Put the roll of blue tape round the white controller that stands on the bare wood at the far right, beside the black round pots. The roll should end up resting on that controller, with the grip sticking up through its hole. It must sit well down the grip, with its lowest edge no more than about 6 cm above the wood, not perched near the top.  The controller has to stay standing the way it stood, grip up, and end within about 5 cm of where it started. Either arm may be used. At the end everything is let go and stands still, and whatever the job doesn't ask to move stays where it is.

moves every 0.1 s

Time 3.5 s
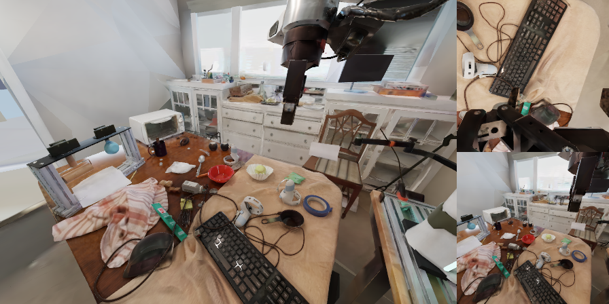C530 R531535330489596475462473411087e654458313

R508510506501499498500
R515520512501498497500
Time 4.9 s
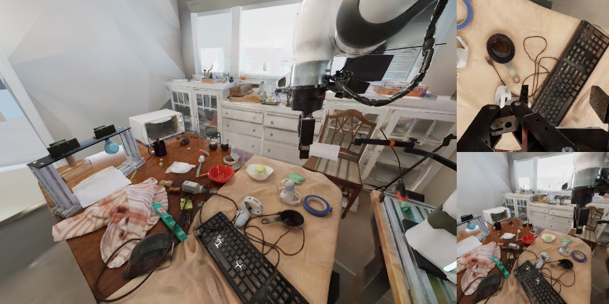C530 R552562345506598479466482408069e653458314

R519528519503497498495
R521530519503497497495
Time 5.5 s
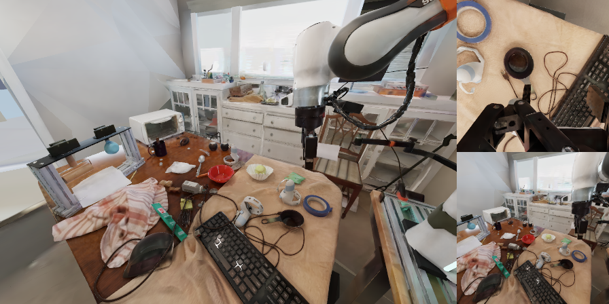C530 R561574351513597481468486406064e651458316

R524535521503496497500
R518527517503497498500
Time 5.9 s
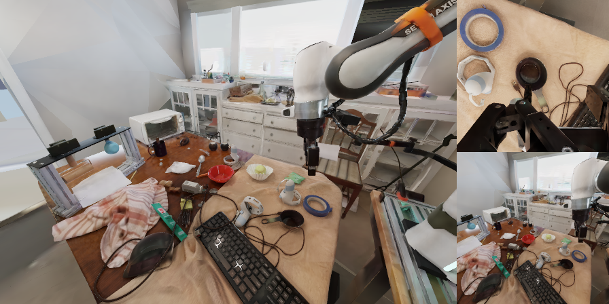C530 R567583355517597483470489405059e648458318

R524536519503497497495
R518528516502497498500
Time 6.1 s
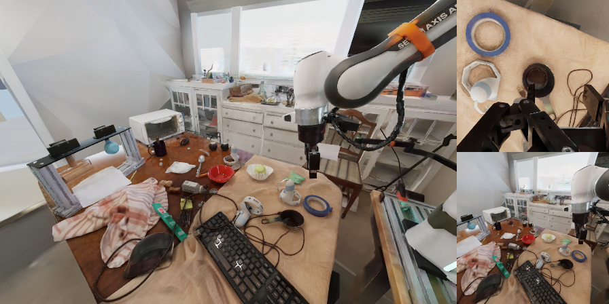C530 R571588357519597485471491405056e646458319

R519530516502497498500
R520532516502497497500
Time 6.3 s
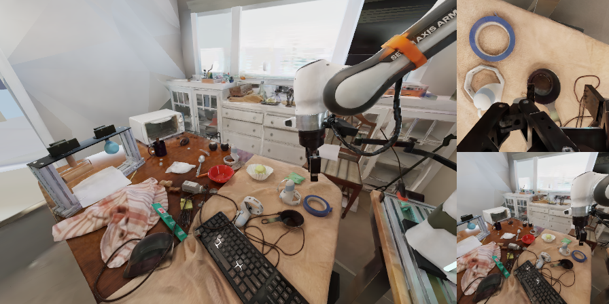C530 R574592359521597485472492404057e645459321

R523537518503496497500
R518529514502497498500
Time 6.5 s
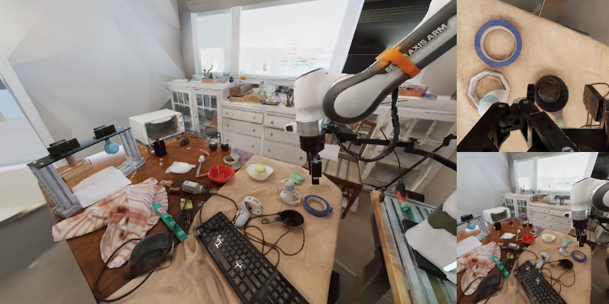C530 R576596361523596486473493404057e643459322

R518531514502497498494
R519533514502497498494
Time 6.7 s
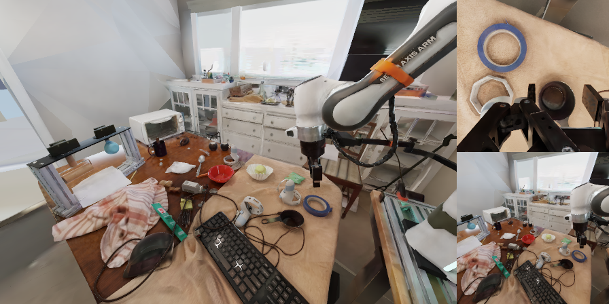C530 R579602362525596487474494404053e640459324

R522538516502497497500
R517530512502497498500
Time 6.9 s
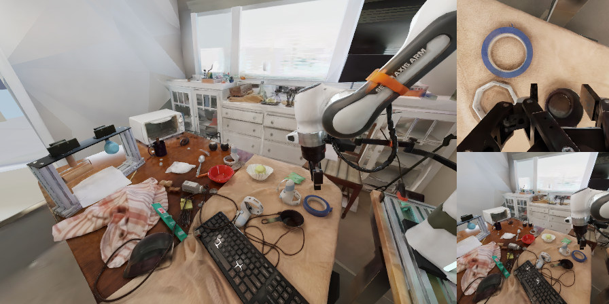C530 R583607364527596488475495403051e637460326

R517532512502497498500
R518535512502497498500
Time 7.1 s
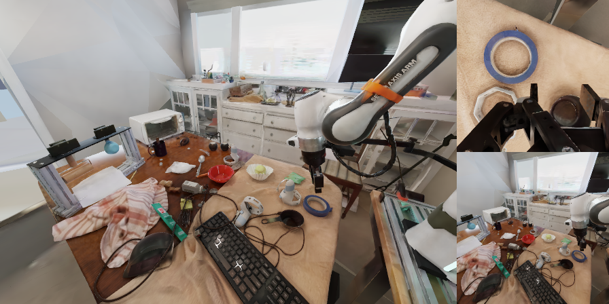C530 R585611365529595489476496403051e634461328

R520537512502497498500
R517531511502498498500
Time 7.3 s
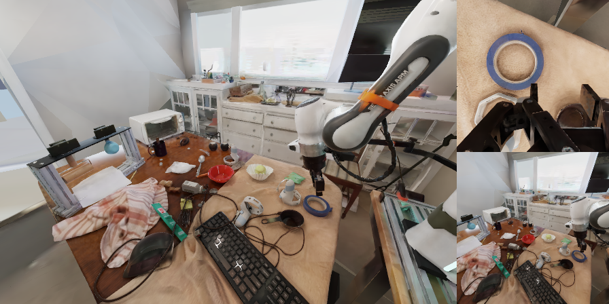C530 R588616366530595490478497403051e631462331

R515529509
R511525508502499499500
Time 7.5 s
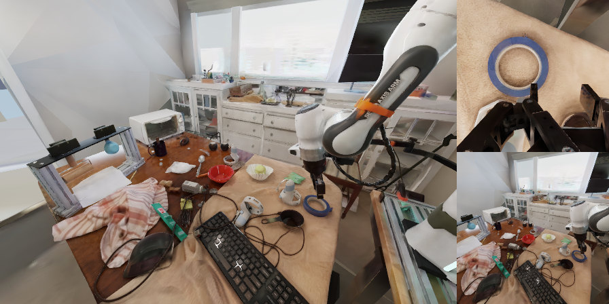C530 R590621367531594491479497402051e628464333

R510522507
R509519506
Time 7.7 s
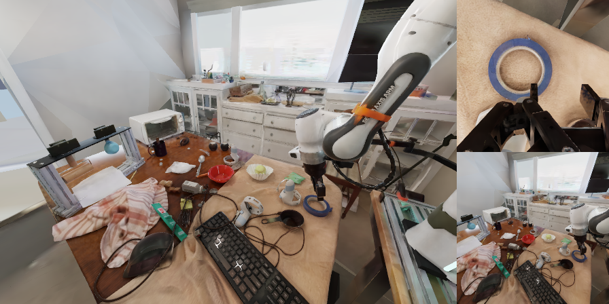C530 R592624368532594491479498402051e626465335

R508516506502501499500
R507513505
